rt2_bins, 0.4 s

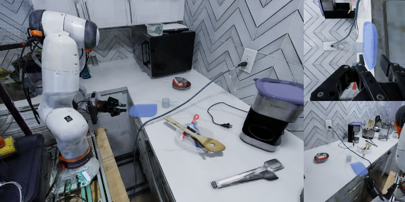R 278 165 18, 84 -55 -4, -2 4 -100, 35. Camera 125 -547 544, 35 75 -56, 89 -45 -4

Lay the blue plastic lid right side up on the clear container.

0 128 120 122 124 127 129 155
